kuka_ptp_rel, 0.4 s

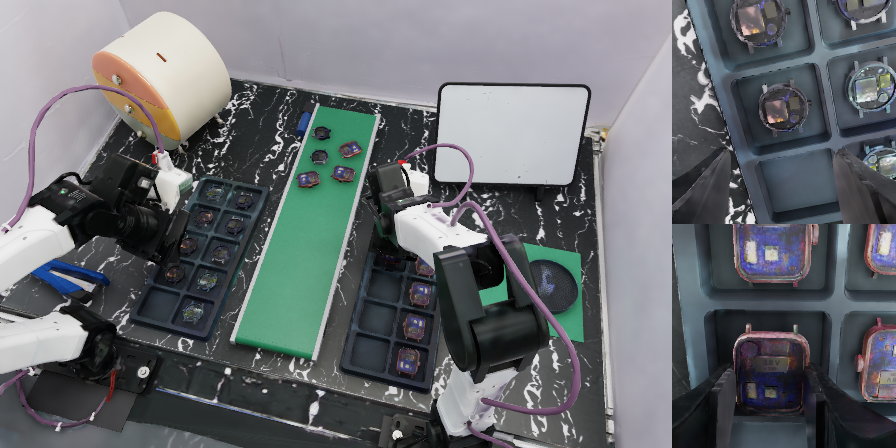R joints 29 98 58 -24 14 27, 330 -152 37, 50 0 -87, -1 -100 0, 35. L joints -17 54 41 -49 -2 -3, 194 248 97, 47 -10 -88, -22 -98 -1, 54. Camera -192 -159 888, 54 13 -83, 23 -97 0

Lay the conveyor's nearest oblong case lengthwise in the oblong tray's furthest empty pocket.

R: PTP_REL {A1 0.09, A2 -0.10, A3 -0.09, A4 0.12, A5 0.06, A6 -0.08}
R: GRIP(22.5)
L: PTP_REL {A1 0.00, A2 -0.08, A3 0.00, A4 0.00, A5 0.00, A6 0.00}
L: GRIP(54.3)
